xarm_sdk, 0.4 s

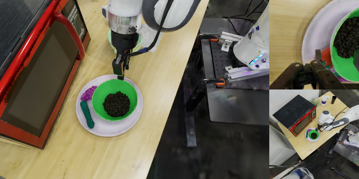R 528 220 117, 4 26 -97, 20 95 26, 50. Camera 464 547 637, 4 -45 -89, -100 -8 0
arm.set_servo_cartesian([528.0, 219.7, 116.9, 165.0, -0.8, 168.4])
arm.set_gripper_position(482)

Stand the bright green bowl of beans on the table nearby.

arm.set_servo_cartesian([532.6, 223.3, 118.9, 165.0, -0.3, 167.9])
arm.set_gripper_position(483)
